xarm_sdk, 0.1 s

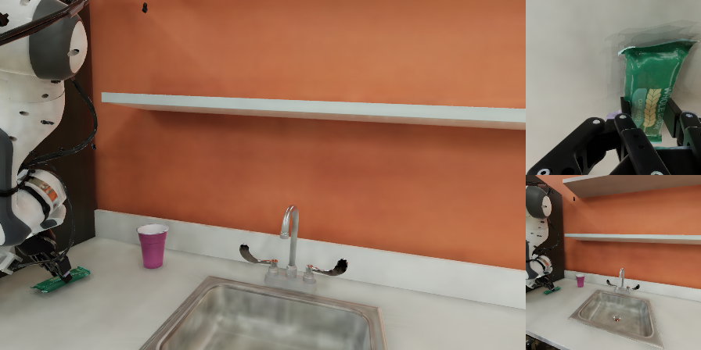R 538 344 23, 42 -9 -90, 19 98 -1, 34. Camera -87 -350 458, 96 24 -17, 25 -97 5
arm.set_servo_cartesian([537.5, 343.8, 23.3, -179.6, 25.4, 169.1])
arm.set_gripper_position(335)

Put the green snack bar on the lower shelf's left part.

arm.set_servo_cartesian([536.7, 343.6, 22.4, -179.9, 25.2, 169.0])
arm.set_gripper_position(4)
